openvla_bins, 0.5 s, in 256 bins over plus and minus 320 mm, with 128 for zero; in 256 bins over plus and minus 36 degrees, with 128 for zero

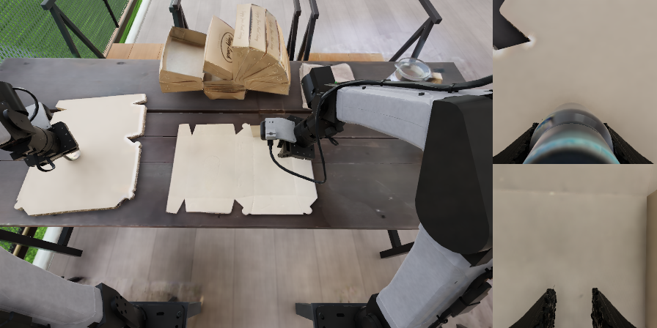R 95 -36 618, -39 32 86, 1 -93 36, 26. L -465 -39 596, -27 6 96, 84 -48 27, 40. Camera 552, 0 -49 -87

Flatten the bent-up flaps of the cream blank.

129 129 132 111 127 127 174 128 128 126 125 128 126 185
